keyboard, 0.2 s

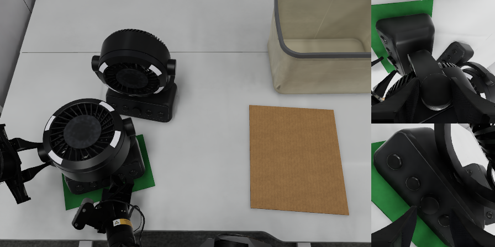R -203 805 233, -32 46 83, 51 -65 56, 42. L -336 673 265, 45 73 52, -33 -41 85, 39. Camera 854, -1 89 45, 100 2 0

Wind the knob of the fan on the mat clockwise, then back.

R> a5 s1 l1 x1 L> x19
